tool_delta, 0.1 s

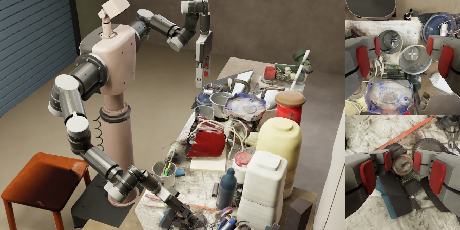R 48 1285 1169, 41 84 35, 63 1 -77, 51. L 162 1056 1869, 2 100 6, 40 -6 91, 100. Camera 1310, 0 56 83, 100 0 0

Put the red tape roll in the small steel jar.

R498499501500499499500 L500500500500500500499
